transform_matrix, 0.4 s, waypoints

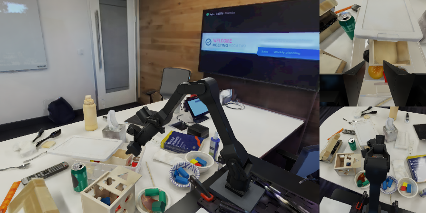R 466 134 158, 50 45 -74, 60 -79 -7, 34. Camera -177 565 659, 68 -66 -34, -69 -73 3
matrix: 0.618 0.602 0.505 0.466 0.408 -0.795 0.449 0.134 0.672 -0.072 -0.737 0.158; gripper: 0.034

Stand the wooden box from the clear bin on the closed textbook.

matrix: 0.630 0.613 0.477 0.499 0.381 -0.779 0.498 0.168 0.677 -0.132 -0.724 0.105; gripper: 0.035
